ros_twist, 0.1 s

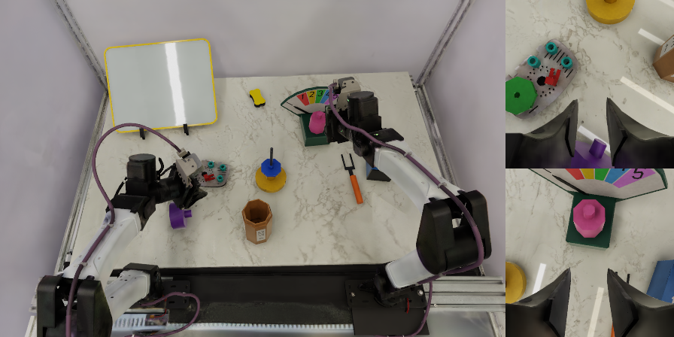R 418 -190 170, 79 21 -58, 25 -97 0, 38. L 256 179 119, 49 -71 -50, -83 -56 -1, 29. Camera -165 11 963, 50 3 -87, 0 -100 -3

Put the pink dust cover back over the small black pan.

finished: true
